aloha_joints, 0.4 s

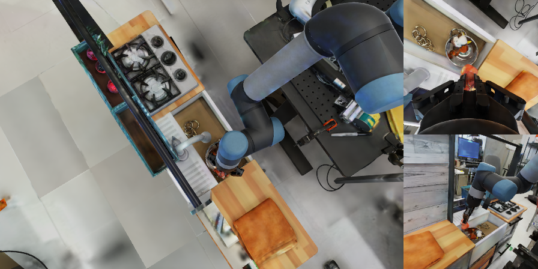R joints -188 -41 103 -159 -80 142, 650 83 173, 14 15 -98, -51 86 6, 19. Camera 750 94 1411, -8 -13 -99, -85 52 0
[-3.283, -0.720, 1.800, -2.769, -1.403, 2.482, 0.22]

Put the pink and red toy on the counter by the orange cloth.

[-3.107, -0.664, 1.631, -2.734, -1.504, 3.103, 0.01]
